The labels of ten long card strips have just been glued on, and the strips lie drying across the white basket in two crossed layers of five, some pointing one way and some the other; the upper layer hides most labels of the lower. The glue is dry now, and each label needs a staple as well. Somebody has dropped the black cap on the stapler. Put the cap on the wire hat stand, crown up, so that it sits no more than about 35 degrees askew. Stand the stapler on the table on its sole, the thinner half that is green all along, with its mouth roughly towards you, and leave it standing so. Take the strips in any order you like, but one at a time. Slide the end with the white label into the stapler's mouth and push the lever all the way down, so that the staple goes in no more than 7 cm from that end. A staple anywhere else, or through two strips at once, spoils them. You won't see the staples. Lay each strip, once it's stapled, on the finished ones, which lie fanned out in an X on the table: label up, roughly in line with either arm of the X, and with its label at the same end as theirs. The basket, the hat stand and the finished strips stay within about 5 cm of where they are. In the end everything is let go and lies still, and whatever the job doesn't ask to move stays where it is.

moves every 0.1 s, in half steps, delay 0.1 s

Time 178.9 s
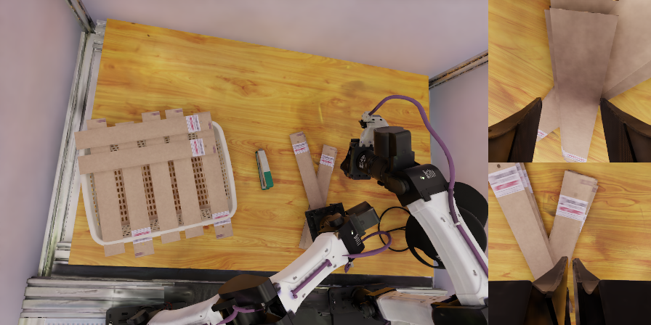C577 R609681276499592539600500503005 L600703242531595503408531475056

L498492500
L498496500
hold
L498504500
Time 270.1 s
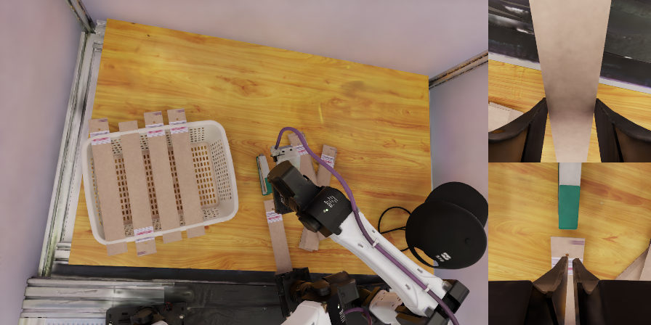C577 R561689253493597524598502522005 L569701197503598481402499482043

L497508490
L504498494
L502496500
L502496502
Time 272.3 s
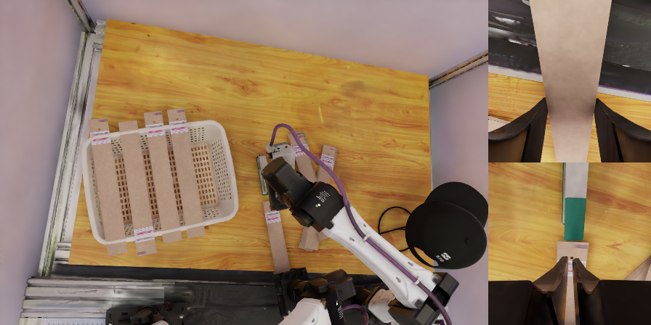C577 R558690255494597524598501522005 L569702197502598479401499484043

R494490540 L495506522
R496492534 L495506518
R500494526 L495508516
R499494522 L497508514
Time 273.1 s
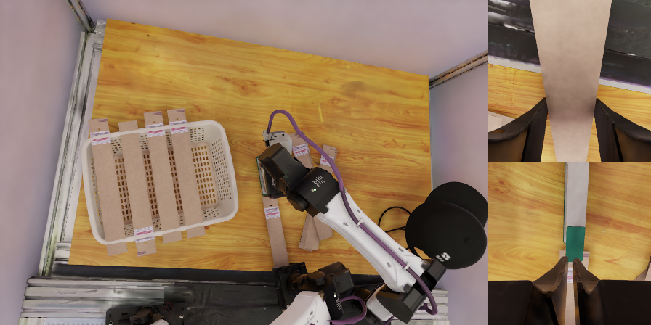C577 R556690263494597525598501521005 L568703200502598479401499484043

R501494514 L499506512
R503492510 L499504510
R500492508 L499504510
R500492508 L499504510
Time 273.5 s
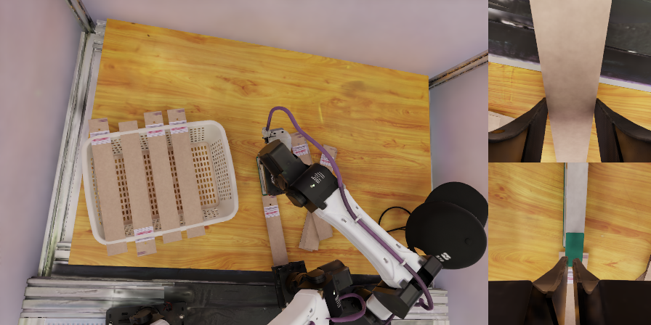C577 R557691264494597525598500521005 L568703200502598479401499484043

R500492508 L499504510
R500494506 L500504508
L500504506
hold
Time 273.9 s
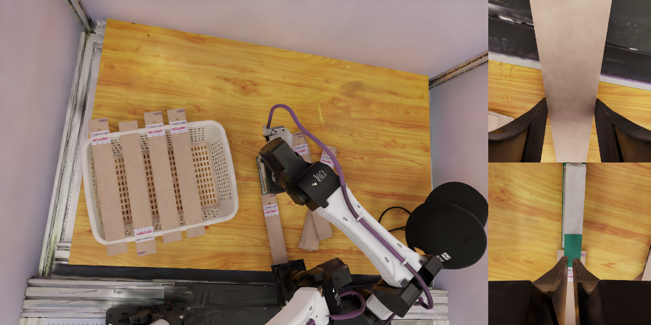C577 R557689265494597525598500522005 L568704201502598479401499484043

R498502496
hold
hold
hold
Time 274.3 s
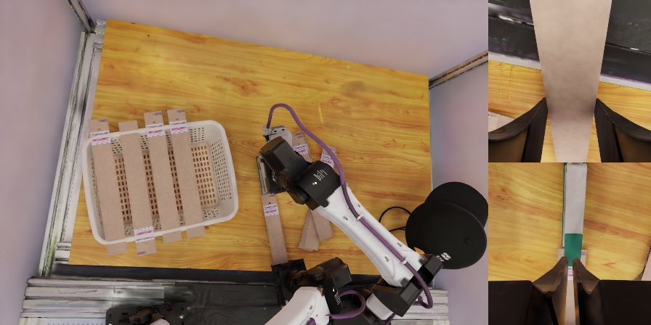C577 R557690265493597524598501522005 L568704201502598479401498484043

R500504500 L499498510
R502510500 L497498520
R502514500 L496498530
R504518500 L492500535
R504522500 L488502535
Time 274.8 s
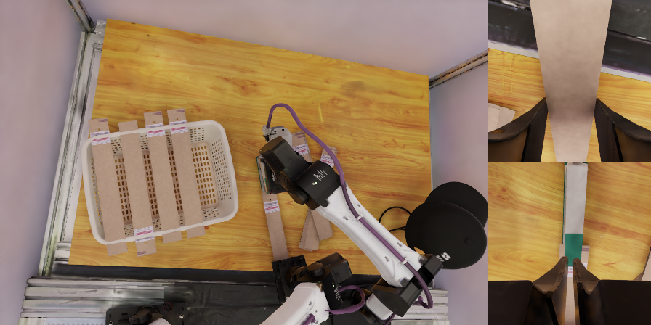C577 R557690265493597524598501522005 L568704205503598480401500483043

R506524500 L486504531
R504518502 L489502523
R502514502 L489506517
R502510504 L491508513
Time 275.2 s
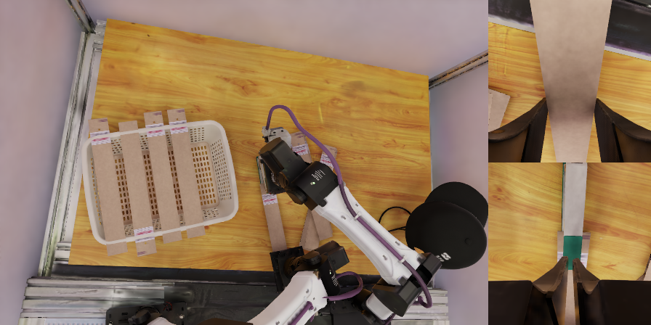C577 R557692265494597524597501522005 L567704211504598480402500483043

R502510502 L491510513500502504490
R502510500 L493508510
R504510500 L492512508504500504490
R504508500 L492516504
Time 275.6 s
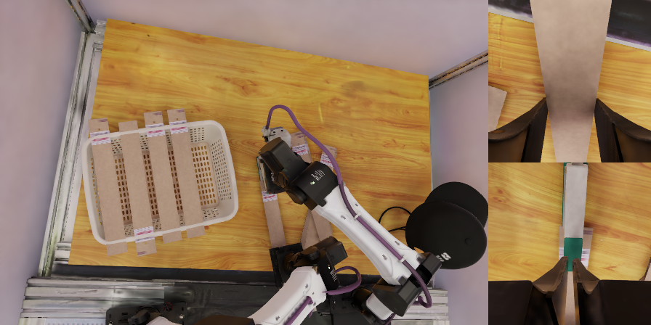C577 R557692265493597524597501522005 L567705212503598480401500483043

L492518502506500504490
R500496504 L494518500
R498494502 L492518498
R498494500 L490518495
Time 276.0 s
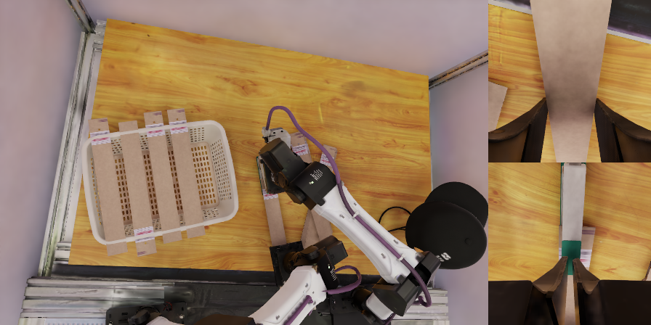C577 R557693265494597524598501522005 L567705214503598483401500483043

R500494500 L490516493
R500494500 L489516491
R500496500 L489516491
R500496500 L490514493
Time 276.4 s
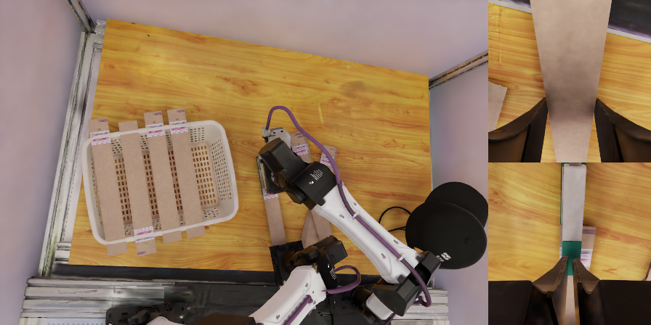C577 R557693265494597524598501522005 L567706214503599483401500483043

R500496500 L492510494
R500496500 L496504496
R500496500 L498502496
R500496500 L498502496
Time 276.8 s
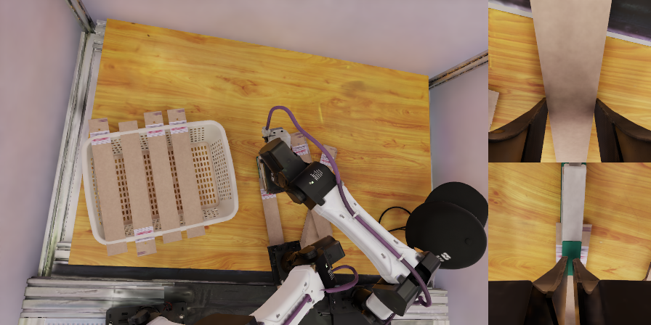C577 R557693265494597524598501522005 L566707214502599484401499483043

R500496500 L498502496
R500496500 L498502496
R500496500 L498502496
R500496500 L498502496
R500496500 L498502496
R500496500 L498502496
R500496500 L498502496
L498502496
L498502496
L498502496
L498502496
L498500496
L498502496
L498502496
R500506498 L498502496
R500520496 L498500496
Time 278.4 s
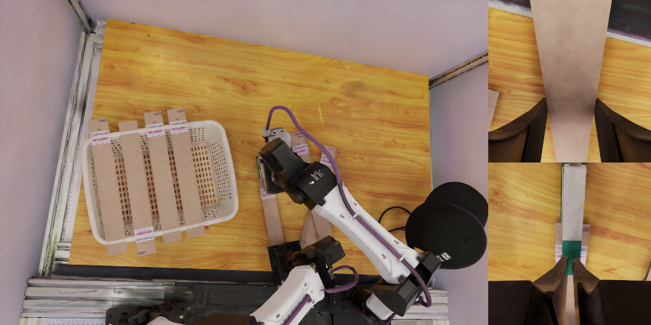C577 R557693265493597524598501522005 L566707214502599484402499483043

R502536494 L498502496
R502548492 L498502496
R502560492 L498502496
R500564494 L498502496
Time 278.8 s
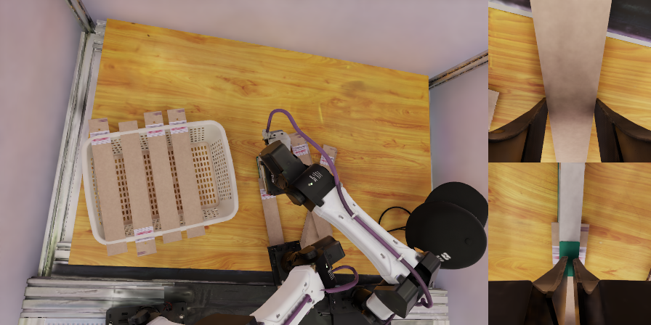C577 R558696264493597524598501522005 L566707214502599484402499483043

R502576494 L498500496
R502574498 L498502496
R506576500 L498502496
R506586498498500494500 L498502496
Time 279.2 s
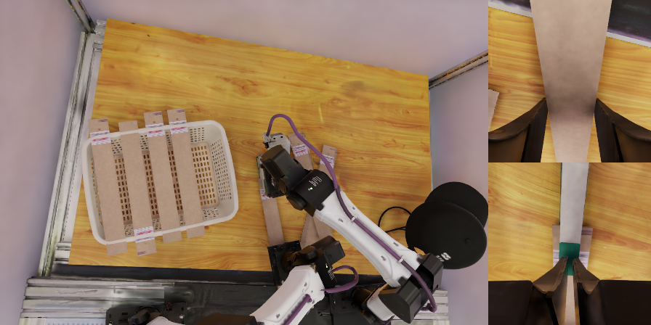C577 R558699263490596526597504523005 L566707214502599484402499482043

R506596498496500494500 L498502496
R506608496496500492500 L498502496
R508618496493500490500 L498502496
R508628496493500490500 L498502496
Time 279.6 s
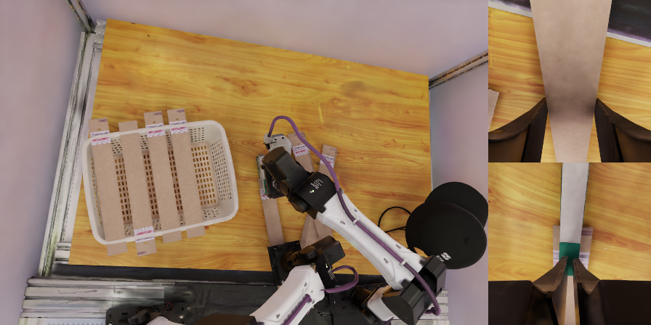C577 R558699263489595528597505523005 L566707214502599484402499482043

R508632498491500490500 L498502496
R508634498491500488500 L498502496
R506638498489500489500 L498502496
R506640500489500489500 L498502496
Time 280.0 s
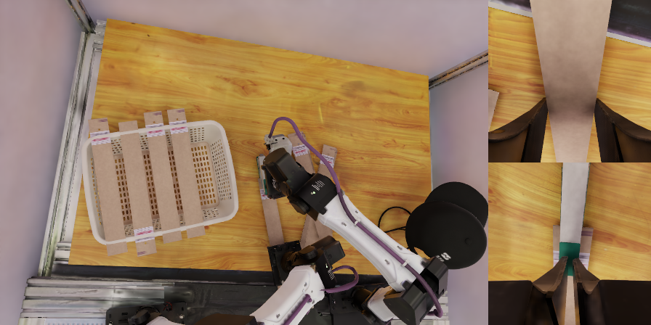C577 R558699263488595528597505523005 L566707214502599484402499482043

R506644500489500489500 L498502496
R506646502489500489500 L498502496
R506648502489500489500 L498502496
R506650502489500489500 L498502496
R506652502489500489500 L498502496
R504652504491500488500 L498500496
R504652504491500488500 L498502496
R504652506491500488500 L498500496
R504650506491500490500 L498502496
R504650506491500490500 L498502496
R504652506491502490500 L498502496
R502652508491502490500 L498502496
R502654508491502490500 L498502496
R500500500500500500500 L498502496
L498502496
R502514498 L498502496
R502518498 L498502496
R502518498 L498502496
R502520498 L498502496
R502520498 L498502496
R502496498494502492500 L498502496
R504474500489502489500 L498502496
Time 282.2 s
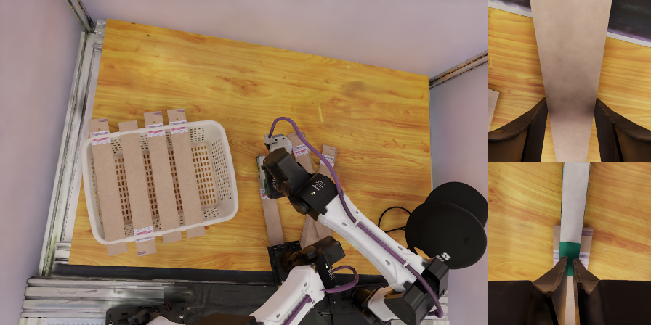C577 R558698263488595529597505524005 L566707214502599484402499482043

R530462504489506487500 L498502496
R560470506487508487500 L498502496
R574492500485510487500 L498502496
R588490505489510489500 L498502496
